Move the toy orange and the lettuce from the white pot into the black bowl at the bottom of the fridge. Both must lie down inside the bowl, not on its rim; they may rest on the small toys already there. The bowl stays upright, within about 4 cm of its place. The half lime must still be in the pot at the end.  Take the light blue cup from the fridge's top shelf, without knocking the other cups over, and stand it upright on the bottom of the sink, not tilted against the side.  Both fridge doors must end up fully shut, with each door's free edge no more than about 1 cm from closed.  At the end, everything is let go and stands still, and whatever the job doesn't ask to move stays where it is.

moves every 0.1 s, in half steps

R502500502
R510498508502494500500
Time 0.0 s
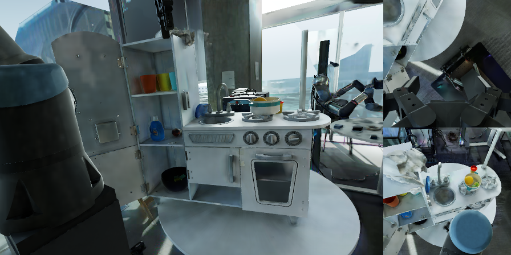C514 R484470389504600501523500403085

R521498519502486502500
R536496530503478503500
R552496544505468503500
R569496558507460506500
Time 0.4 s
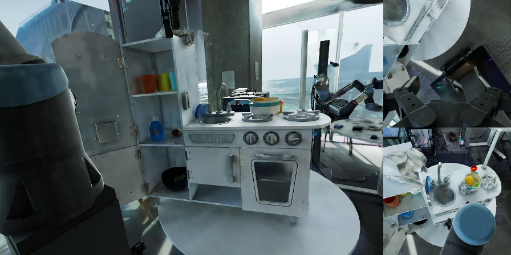C514 R487469393503600503530502405085

R585498571509450506500
R601502581511442504500
R615508592515436505500
R628514599518430504500
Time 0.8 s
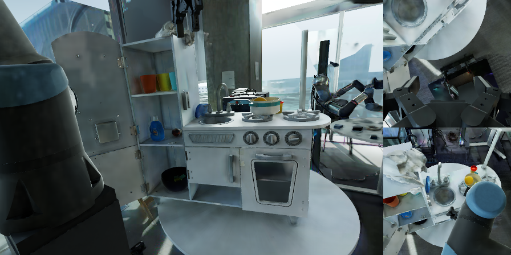C514 R499469402500600507551507414085

R641524606518424502500
R650532612520420502500
R658544614523416499500
R664556615523414499500
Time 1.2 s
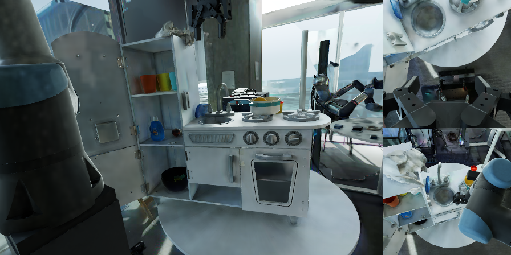C514 R516472415495599515576513436085

R667568616526414495500
R668578614526412493500
R669588610528414492500
R664598605529416490500
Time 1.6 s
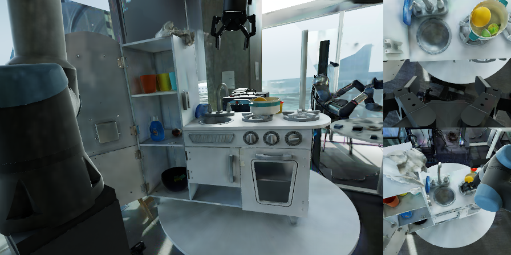C514 R536481429491597523594516469085

R659606598529418488500
R650612592529422488500
R642614584528426485500
R629614575528430485500
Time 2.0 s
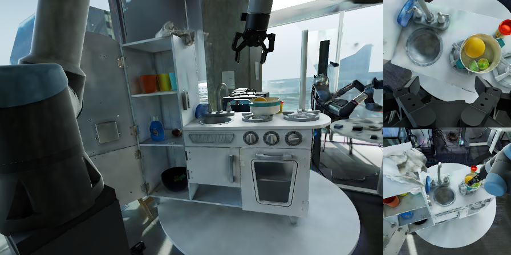C514 R554493440487594531599513503085

R617612566526436485500
R604606557523442487500
R590598548521450488500
R575586541519458490500
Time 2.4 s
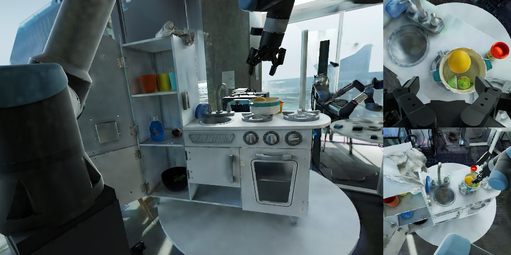C514 R567505448484592536596505528085

R559570531514466491500
R541552521512476492500
R526536512507484495500
R515522505505492497500
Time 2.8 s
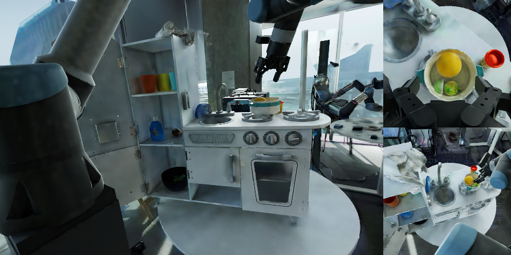C514 R573511451483590539592500539085

R508514502
R504510501
R502508500
R500506500
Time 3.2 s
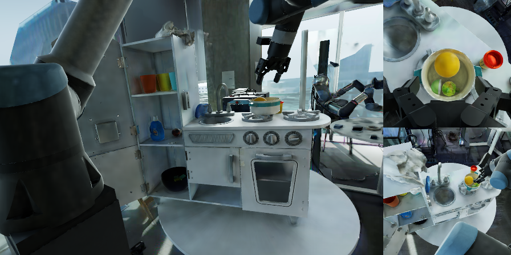C514 R573512451483590540591499540085

R500506498
R500504498
hold
hold
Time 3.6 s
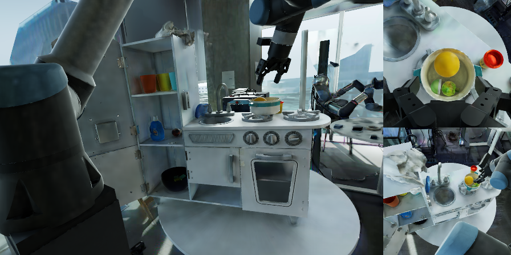C514 R574513451483590540591499540085

hold
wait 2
R497512505500500502488
R496522511497500503488
R495532515497500503488
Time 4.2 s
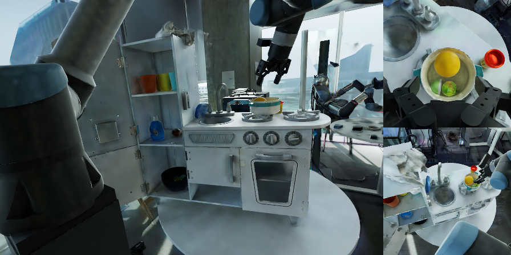C514 R574514451483590540592500540085

R494538519497498505490
R493540521
R495542523
R495542523499500504500
